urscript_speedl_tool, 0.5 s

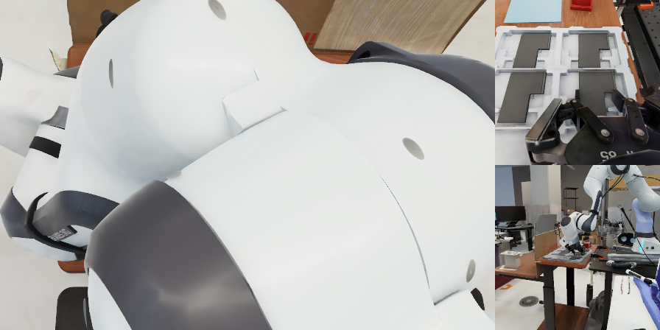R 61 832 314, 66 75 0, 1 0 -100, 57. Camera 851, 15 91 40, 99 -16 0

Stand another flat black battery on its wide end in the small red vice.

speedl(in_tool([0.001, 0.000, 0.000, 0.00, 0.00, 0.00]), a=5)
rq_move(87)
